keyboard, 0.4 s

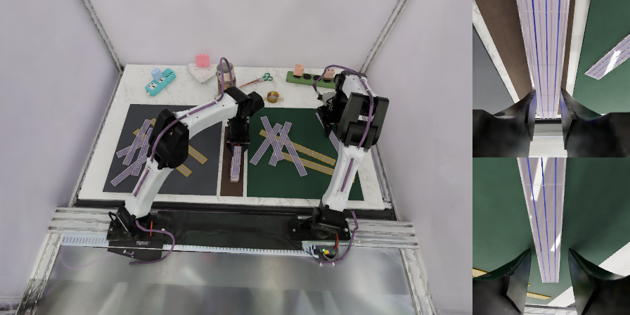R 384 850 592, -1 100 -2, 96 1 27, 44. L -3 815 479, -1 100 -1, 100 1 -8, 27. Camera 866, -1 87 49, 100 1 0

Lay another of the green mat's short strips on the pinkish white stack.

R> f1 x23 L> d2 r1 w2 l1 z14
